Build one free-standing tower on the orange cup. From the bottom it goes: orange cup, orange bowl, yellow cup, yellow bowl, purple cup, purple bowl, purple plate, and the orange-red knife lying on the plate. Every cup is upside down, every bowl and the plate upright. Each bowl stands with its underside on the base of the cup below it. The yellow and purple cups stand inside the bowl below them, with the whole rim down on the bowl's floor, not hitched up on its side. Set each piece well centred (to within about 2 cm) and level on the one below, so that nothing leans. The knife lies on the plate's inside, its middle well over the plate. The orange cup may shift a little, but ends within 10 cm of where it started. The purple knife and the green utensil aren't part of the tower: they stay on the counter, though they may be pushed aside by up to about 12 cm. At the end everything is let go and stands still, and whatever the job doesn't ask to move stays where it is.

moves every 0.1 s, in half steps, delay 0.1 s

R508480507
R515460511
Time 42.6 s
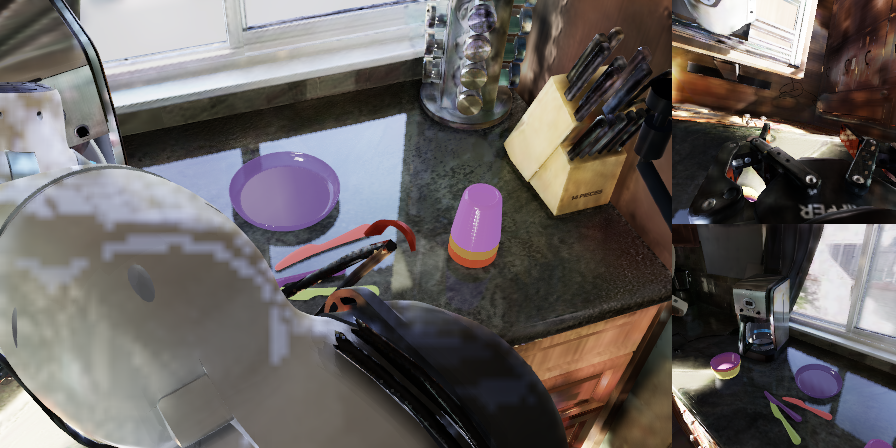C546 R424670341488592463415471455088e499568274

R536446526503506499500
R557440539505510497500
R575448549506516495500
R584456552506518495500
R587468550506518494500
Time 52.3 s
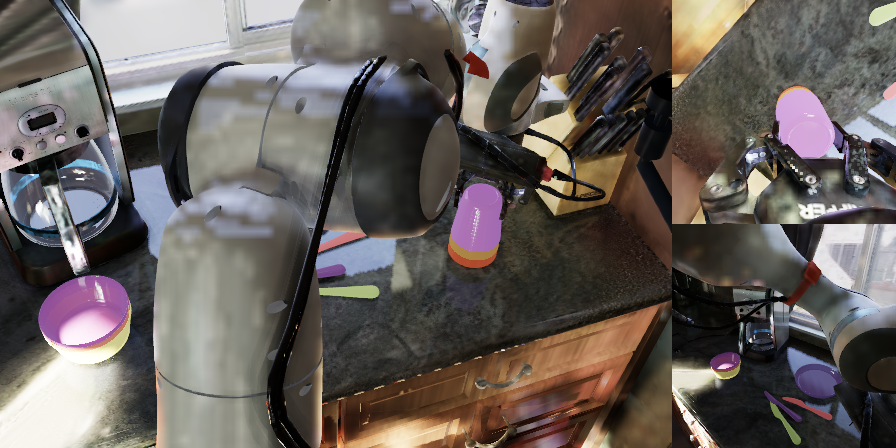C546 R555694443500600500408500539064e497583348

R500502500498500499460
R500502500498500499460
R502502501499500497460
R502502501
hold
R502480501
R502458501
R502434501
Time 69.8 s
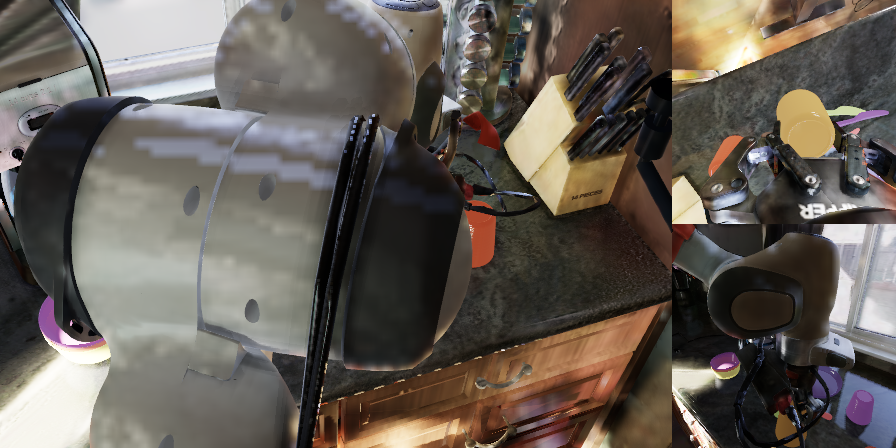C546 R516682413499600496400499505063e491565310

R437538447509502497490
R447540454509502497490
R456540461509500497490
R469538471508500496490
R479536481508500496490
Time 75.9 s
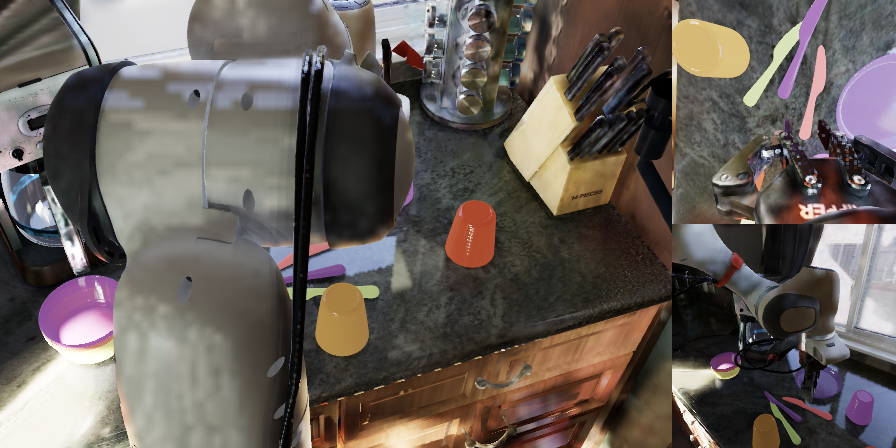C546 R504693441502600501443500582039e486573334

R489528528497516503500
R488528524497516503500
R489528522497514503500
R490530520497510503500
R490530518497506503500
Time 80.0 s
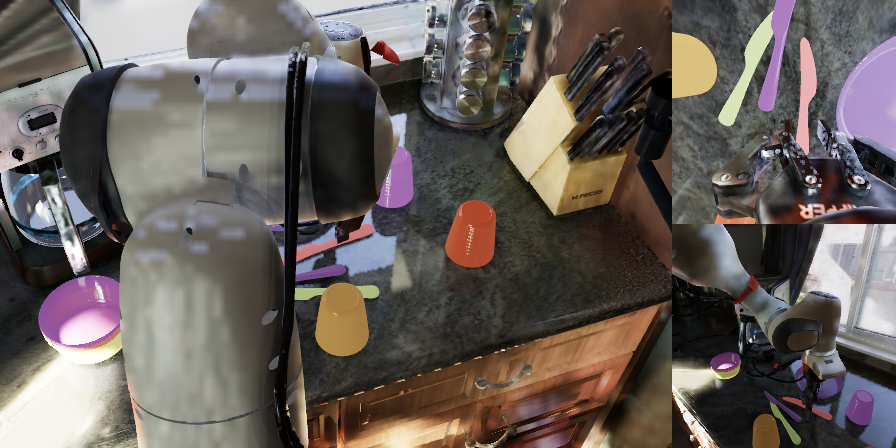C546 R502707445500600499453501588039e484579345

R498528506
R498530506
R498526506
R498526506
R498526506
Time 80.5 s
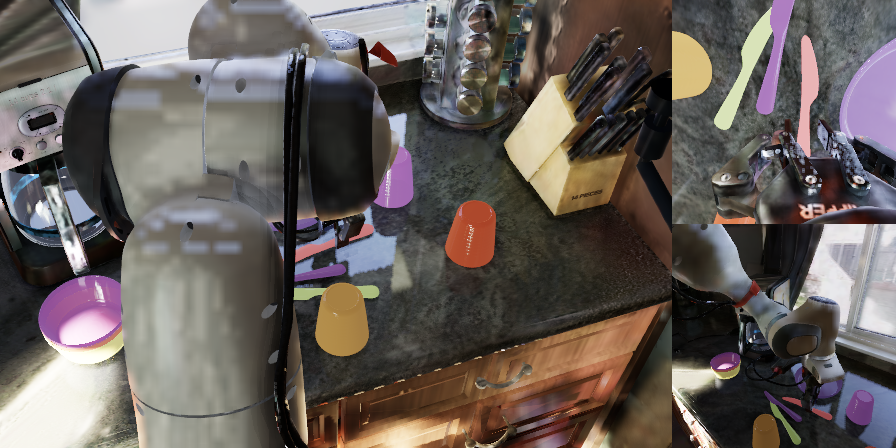C546 R501710445500600499453501589039e484580346

R498526506
R498526506
R498524506
R499520504
R499516504
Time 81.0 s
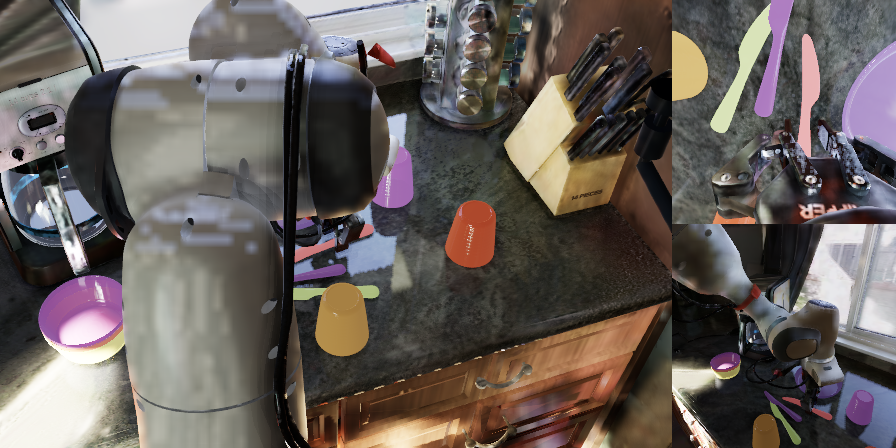C546 R501712445500600499453501589039e484581347

R499514504
R498512506
R498512506
R501512504
R501510504
R503506505500502500461
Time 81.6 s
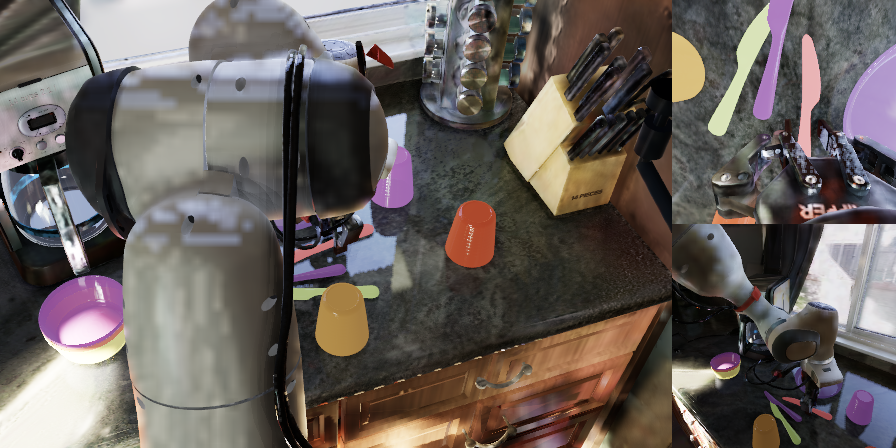C546 R501713445500600499453501588039e484581348

R503502505500502500461
R503498505502500501464
R501498503500500500474
R501498503500500500483
R499500502500500500484
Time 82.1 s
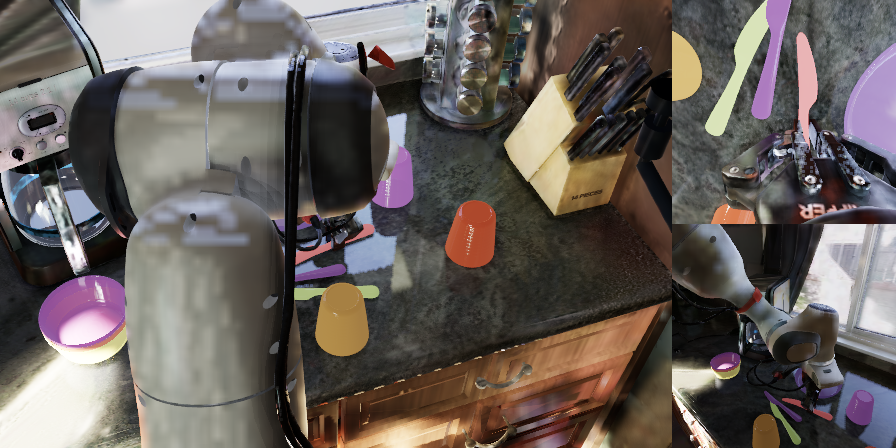C546 R501714446500600500454500589016e484582348

R500500500500500500484
R498500499500500500484
hold
R500476500
R500454500500502500490
R493430510500510500490
R486412517497520501490
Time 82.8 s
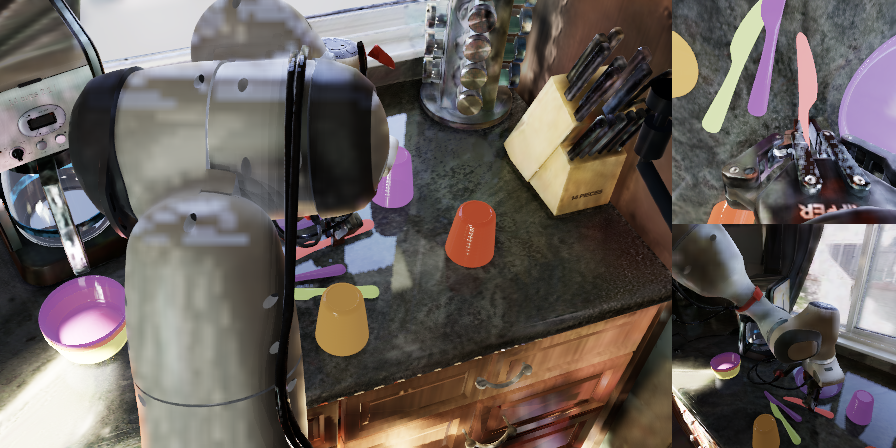C546 R501712448500600501454499589016e484582348

R475414532496526501490
R465424544496530499490
R458450554497530497490
R456472560495530496490
R462492560495528496490
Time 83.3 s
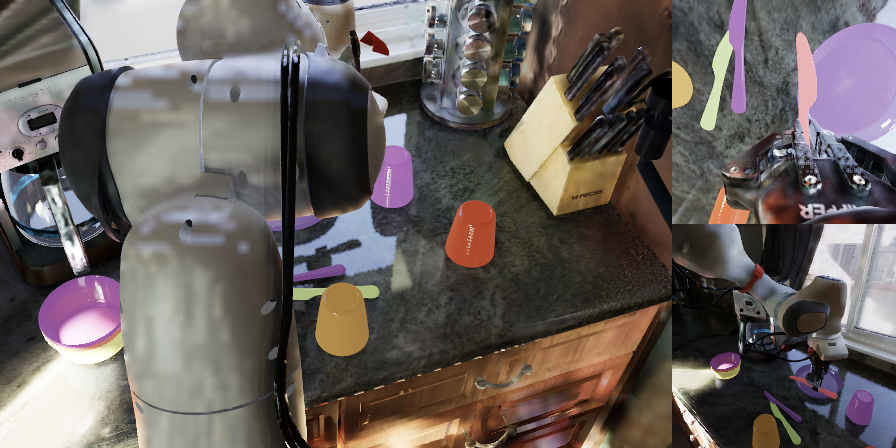C546 R495698456498600502467498594016e483581347

R469506559495526496490
R483510541495520496490
R487510534495518496490
R489506530495516496490
R491502522495514496490
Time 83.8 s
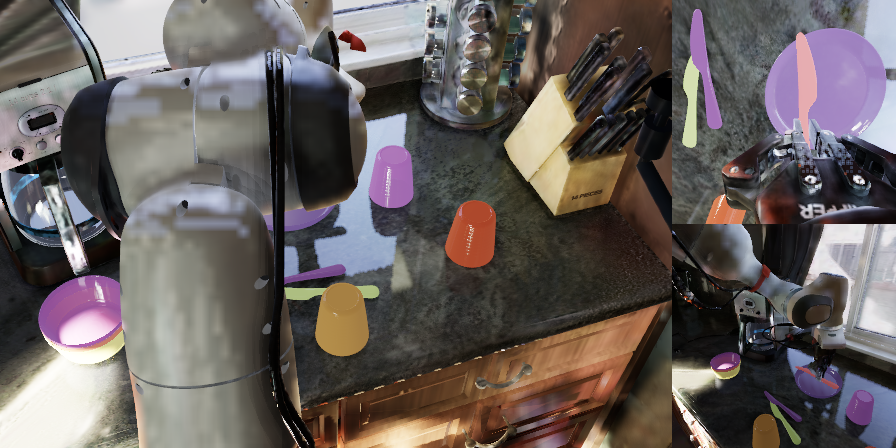C546 R489699465499600502478498597016e480586353

R490500520495512496490
R490502518495512496490
R491502514497512497490
R492502512497510497490
R493502510497510497490
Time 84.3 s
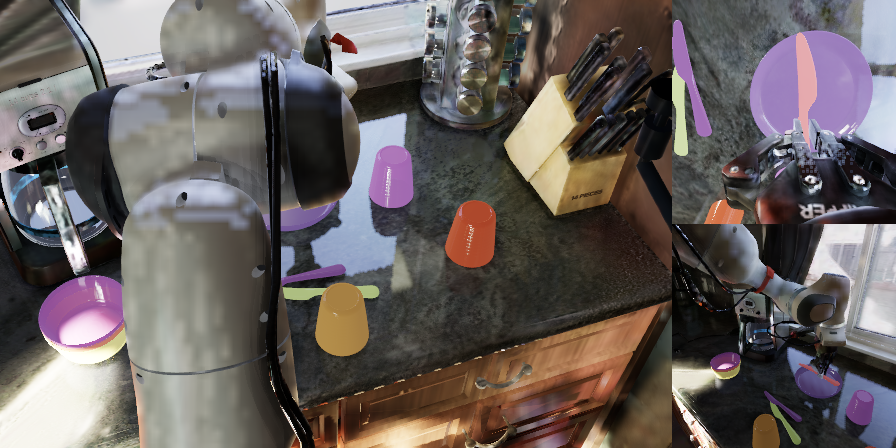C546 R487699470499600501483498598016e479590357

R494502506495508496490
R494504506495508496490
R496506507495506496490
R497504503497506497490
R500502500497504497490
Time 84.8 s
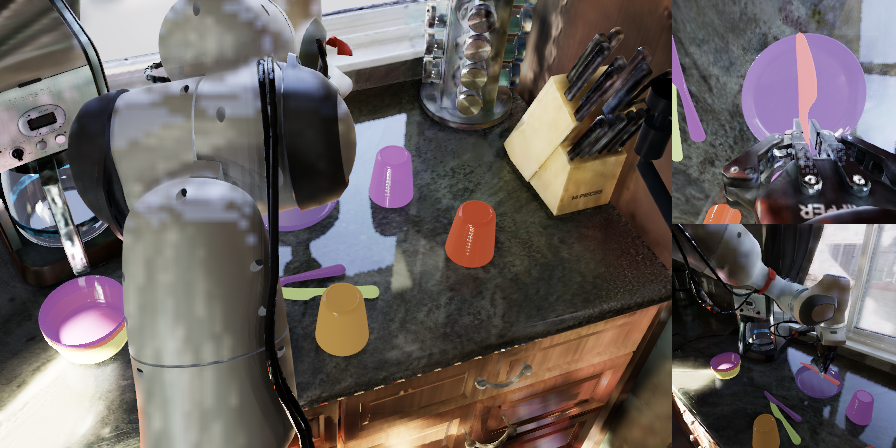C546 R485701472499600501485499599016e479592358

R501498496497504497490
R502496494497504497490
R500496494497504497490
R500496494497504497490
R500498494497504497490
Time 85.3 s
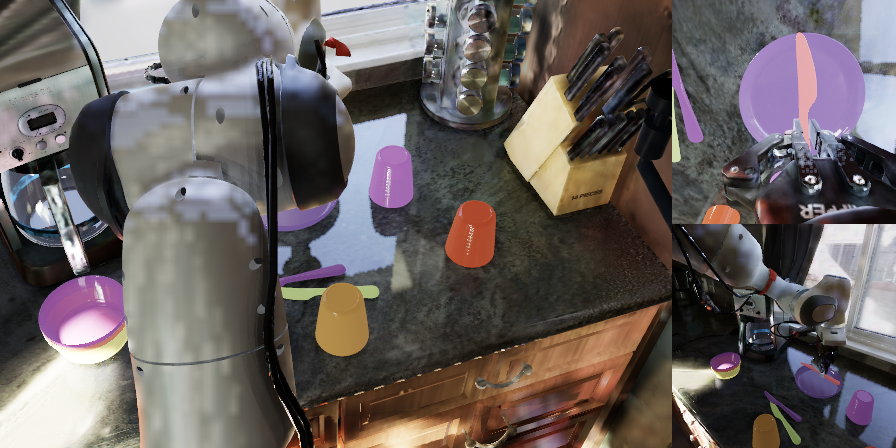C546 R485701473499600501485499599016e478593359

R499498496
hold
hold
hold
hold
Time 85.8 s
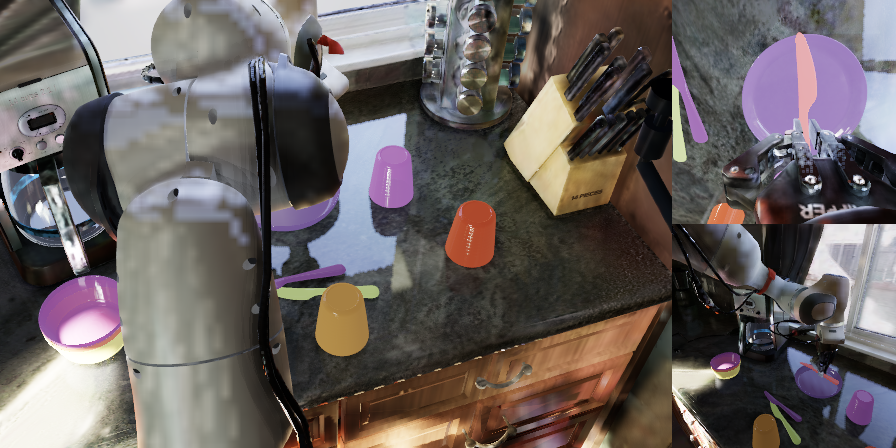C546 R485700472500600500487500599016e477593359

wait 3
R497512503
R496522505
R496522505
R493524508
R493524510
R492518512
R495518511
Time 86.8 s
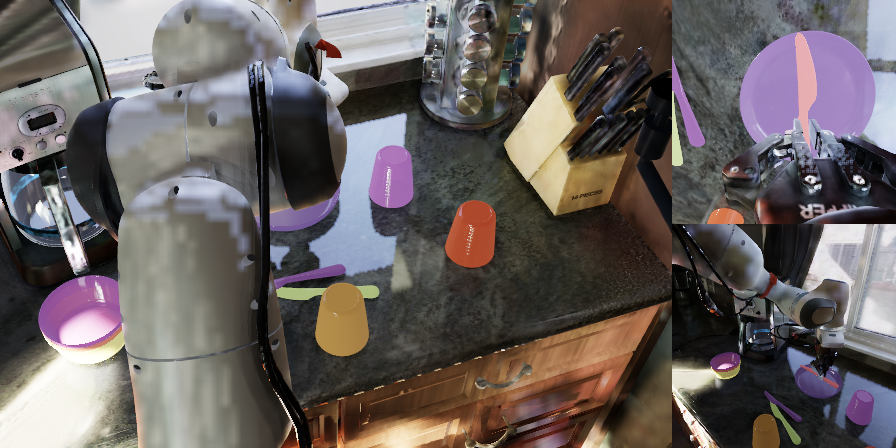C546 R485704472501600498487502599016e477595361

R495518511
R496514511
R496514511
R496514511
R497514510
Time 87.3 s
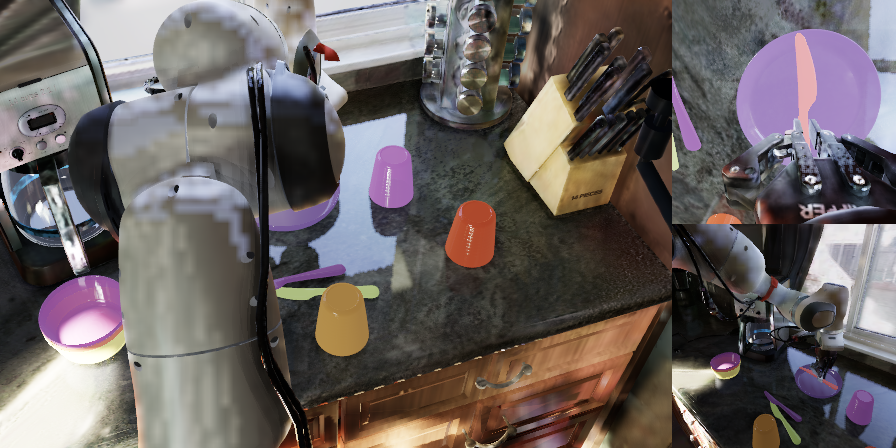C546 R485707472501600498487503599016e476597362

R495514509
R495510509
R495506509
R495504509
R495502509
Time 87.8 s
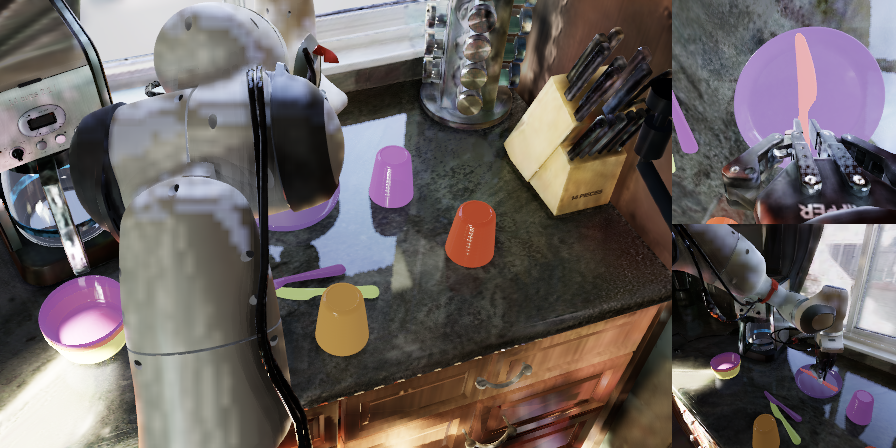C546 R485709472501600498487502599016e476597362

R496504505
R497504501
R498504499
hold
R501500496
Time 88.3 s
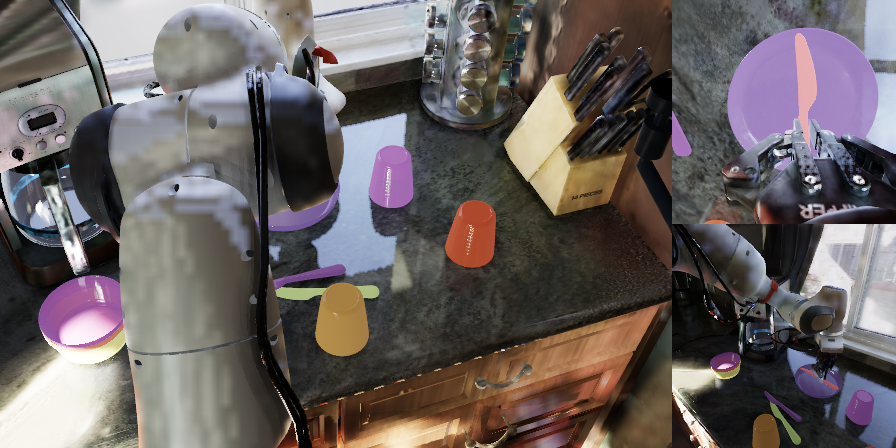C546 R484709474501600500487500599016e476598362

R501500496
R501498496
R501498496
R501498496
R501498496
R501498496
R501498496
R499498496
R499498496
R499498497
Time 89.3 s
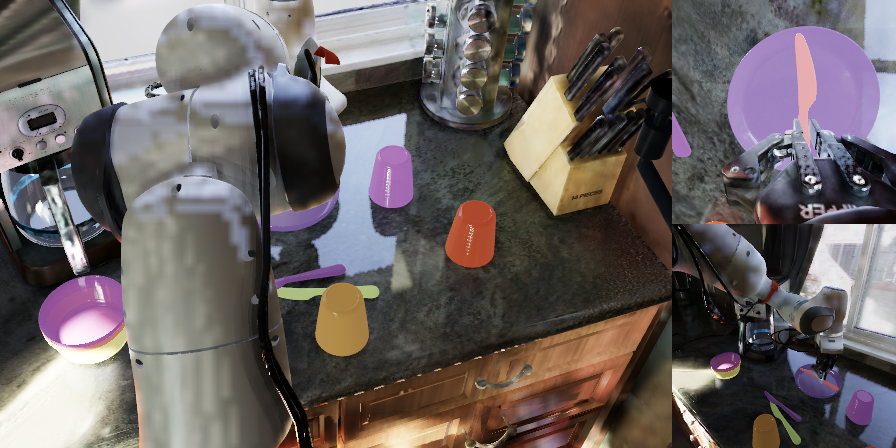C546 R484709474500600500487500599016e477597362

hold
hold
hold
R500496500500500500521
R500496500500500500521
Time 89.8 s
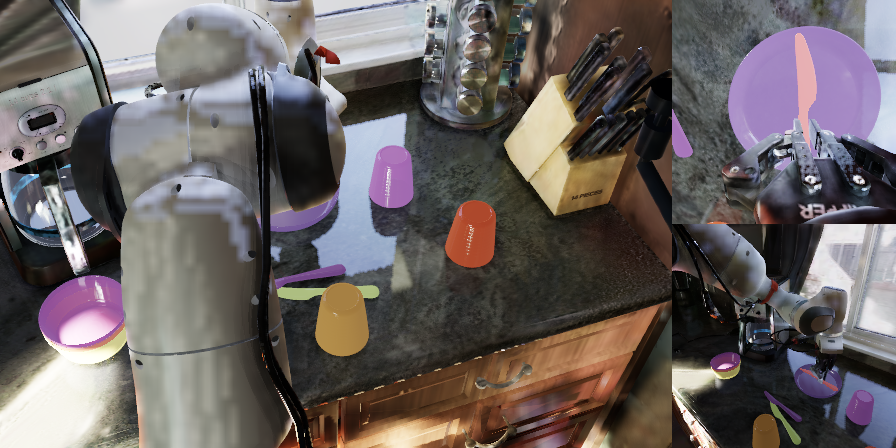C546 R484709473500600500487500599016e477597362

R500496500500500500521
R500498500500500500513
R500478500
R500460500
R495434490500490500507
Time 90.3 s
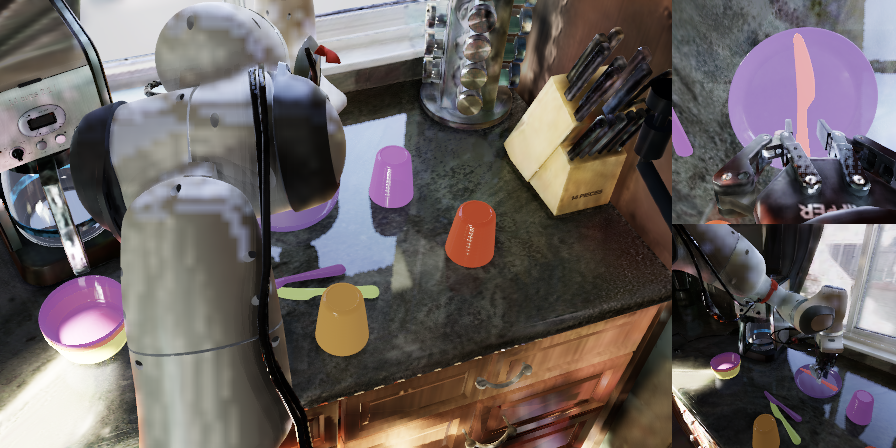C546 R484708474500600501487499599037e477596361

R490416480500480500507
R481414460500470500500
R472420443503462499500
R465436426503456497500
R461448417503454497500
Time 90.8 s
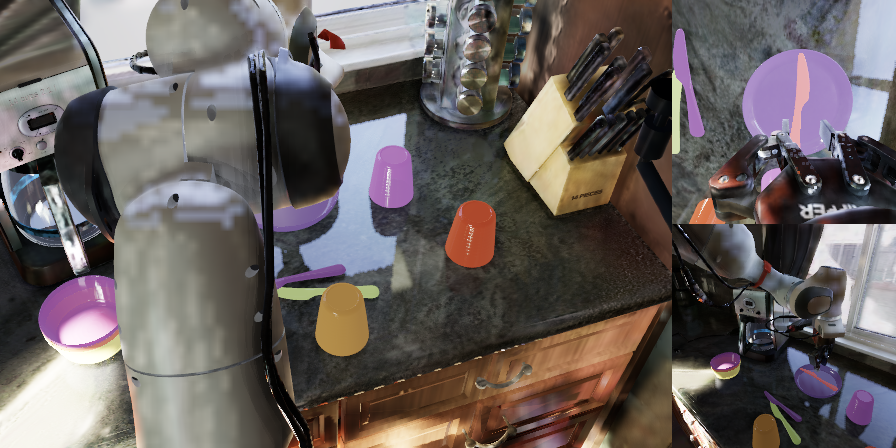C546 R480694471497600503472496596044e477588355

R459458416505452497500
R461464417507452498500
R463470417509452499500
R464472415509454499500
R464474415509454499500
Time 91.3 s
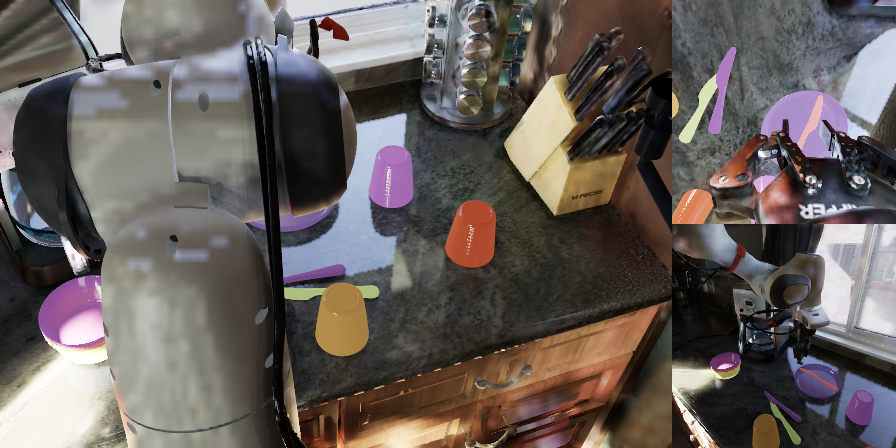C546 R470686457493600505445492583044e478577341

R463476417509454499500
R462476419509454499500
R462478421509454499500
R461480423508454500500
R459482424508454502500
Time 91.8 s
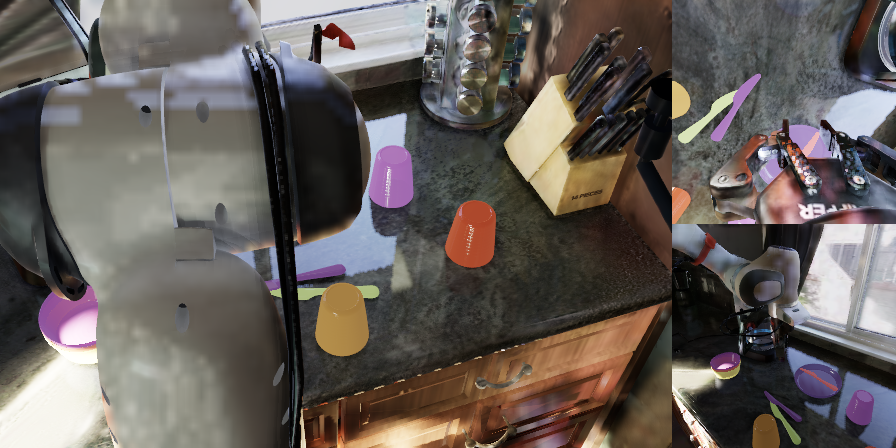C546 R460683441488599506423487562044e480570328

R458482426509454505500
R455482429508456507500
R453484429508456509500
R451484430506456508500
R450488432506456508500
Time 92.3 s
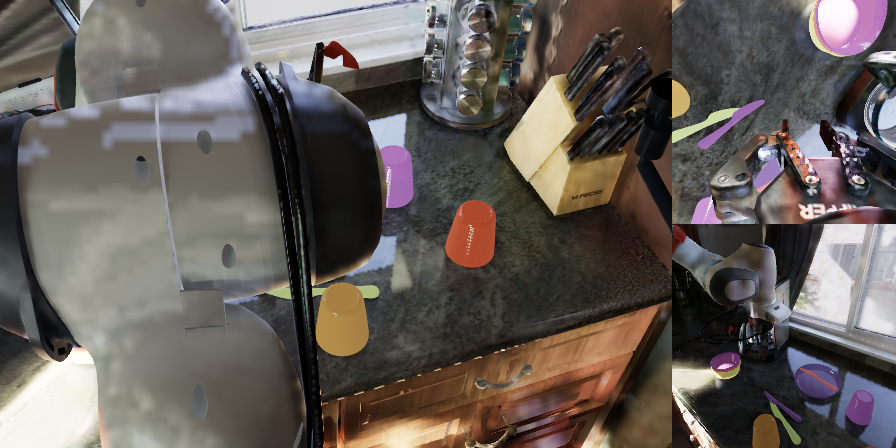C546 R451681426484599504408483535044e482566316

R449490434506456508500
R451494436505458510500
R452496439503460509500
R458500447504464508500
R461502456504468508500
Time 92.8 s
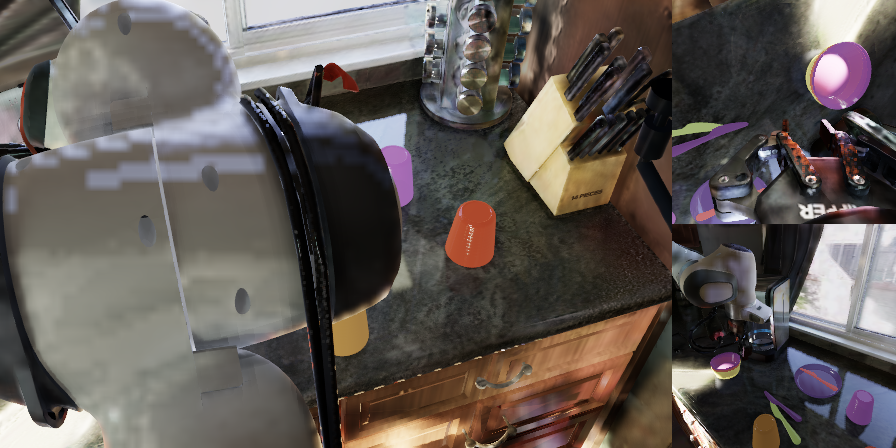C546 R441681411478598500403478507044e483564308

R474498477503480505500
R479502487503484505500
R482504492503484505500
R484504499503488505500
R485506502503492505500
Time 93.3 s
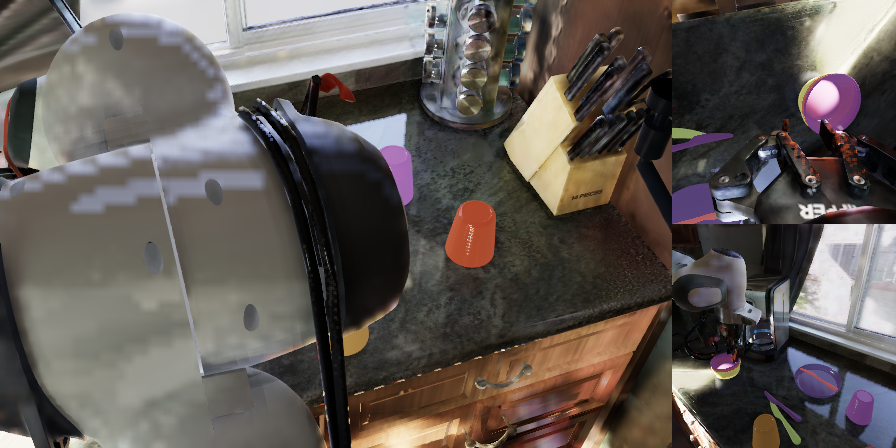C546 R437684403476597496403476491044e484564305

R486506506503496503500
R487506508
R486506510
R488508513
R489506515
